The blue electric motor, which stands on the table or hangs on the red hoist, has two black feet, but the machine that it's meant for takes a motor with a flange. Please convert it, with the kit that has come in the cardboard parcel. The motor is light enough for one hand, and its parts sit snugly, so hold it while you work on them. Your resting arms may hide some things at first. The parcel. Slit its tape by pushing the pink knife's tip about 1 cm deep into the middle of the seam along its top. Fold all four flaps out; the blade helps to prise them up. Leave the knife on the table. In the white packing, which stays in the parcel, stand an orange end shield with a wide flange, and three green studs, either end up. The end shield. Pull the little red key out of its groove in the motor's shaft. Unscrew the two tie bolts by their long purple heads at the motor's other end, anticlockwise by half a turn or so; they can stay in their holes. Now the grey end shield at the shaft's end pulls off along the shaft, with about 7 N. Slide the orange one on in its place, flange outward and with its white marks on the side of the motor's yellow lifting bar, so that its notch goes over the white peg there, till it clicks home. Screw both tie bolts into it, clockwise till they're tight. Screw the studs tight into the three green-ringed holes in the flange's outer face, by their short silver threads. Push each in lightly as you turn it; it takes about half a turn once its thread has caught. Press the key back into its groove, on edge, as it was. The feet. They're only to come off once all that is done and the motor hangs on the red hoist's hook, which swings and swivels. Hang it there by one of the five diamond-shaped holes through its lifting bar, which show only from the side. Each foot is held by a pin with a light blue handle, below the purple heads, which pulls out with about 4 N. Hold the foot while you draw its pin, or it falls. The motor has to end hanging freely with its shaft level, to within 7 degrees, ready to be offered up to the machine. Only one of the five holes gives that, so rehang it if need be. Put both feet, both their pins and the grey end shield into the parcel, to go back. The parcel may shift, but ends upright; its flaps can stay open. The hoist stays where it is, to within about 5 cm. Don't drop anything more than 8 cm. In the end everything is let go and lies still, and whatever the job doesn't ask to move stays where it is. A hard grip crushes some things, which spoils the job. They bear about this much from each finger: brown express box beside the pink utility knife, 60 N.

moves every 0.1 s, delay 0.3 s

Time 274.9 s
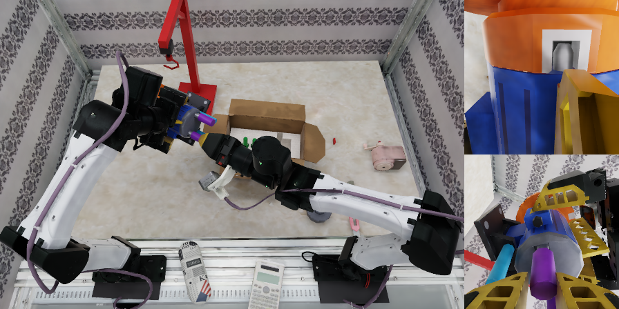C561 R479661351417511555471408473018 L465662364530577556535436569086

R495500503
R495500503
R495500503
R497500502
R498500501
hold
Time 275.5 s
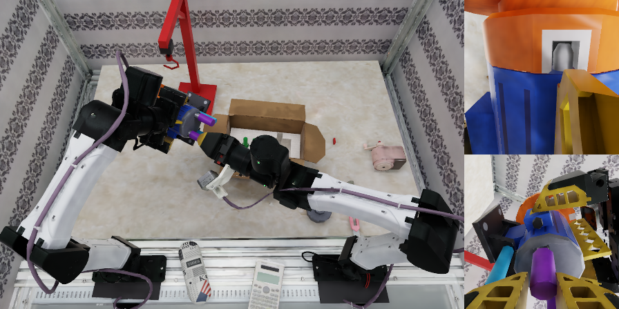C561 R478661352417511555470408473018 L465662364530577556535436569086

hold
hold
hold
hold
R500499500481502513490
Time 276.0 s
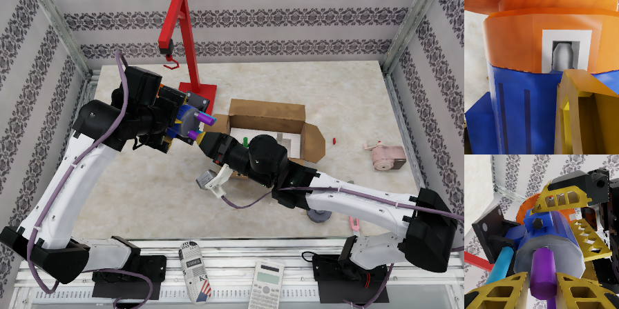C561 R477661352417511555471408473018 L464662365530577556535436569086

R500499500462504526490
R500499500446506536490
R500499500438506541490
R500499499434507544490
R500499499432507545490
R500499499431507546490
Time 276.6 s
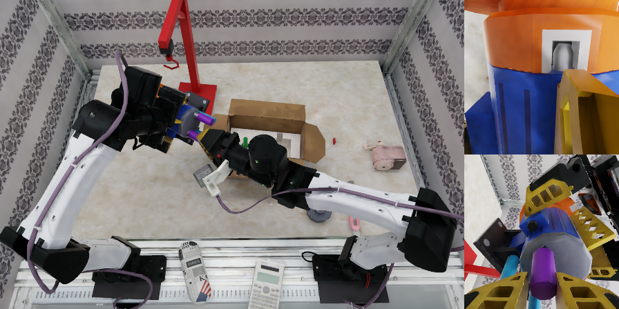C561 R477661352417510555491401505018 L464662365530577556535436569086

R500498499430507546490
R500498498430507546490
R501498498430507546490
R501498498430507546490
R501498498430507546490
